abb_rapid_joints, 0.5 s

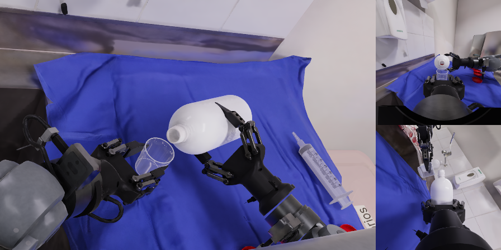R joints 83 -48 -138 102 -37 27 12, 472 -316 111, 91 41 0, 12 -26 96, 82. L joints 46 -70 19 -106 -17 26 15, 408 -199 99, 41 -87 -26, -91 -42 0, 47. Camera 4 213 702, 51 -55 -66, -34 -84 43
T_ROB_R: MoveAbsJ [82.8,-48.4,-137.9,102.1,-37.3,26.9,12.3], vmax, fine, tool0;
T_ROB_R: g_MoveTo 81.7;
T_ROB_L: MoveAbsJ [46.2,-70.0,19.0,-105.8,-16.8,25.6,14.9], vmax, fine, tool0;
T_ROB_L: g_MoveTo 46.7;

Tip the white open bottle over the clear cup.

T_ROB_R: MoveAbsJ [82.0,-47.3,-138.4,102.6,-40.1,26.1,14.4], vmax, fine, tool0;
T_ROB_R: g_MoveTo 66.4;
T_ROB_L: g_MoveTo 43.9;
